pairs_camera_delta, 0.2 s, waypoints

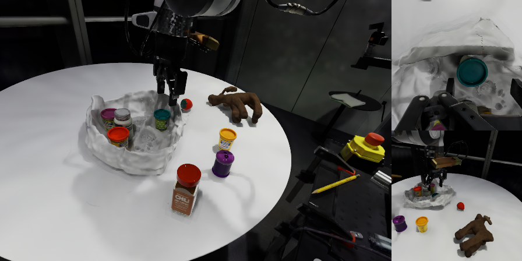R -83 -93 541, -17 80 58, 54 56 -63, 69. Camera 366, 14 -80 -58

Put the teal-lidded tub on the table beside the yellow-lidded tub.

position x=-19 y=+8 z=+12 rotation rx=+0.3 ry=+2.4 rz=-0.7
